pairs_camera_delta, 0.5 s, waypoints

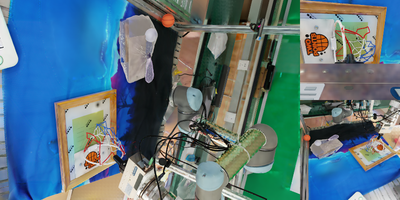R -118 204 769, -73 -52 45, 30 -83 -47, 0. Camera 661, 78 20 -59

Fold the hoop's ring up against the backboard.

position x=-3 y=+30 z=+10 rotation rx=+1.6 ry=-0.4 rz=+1.9
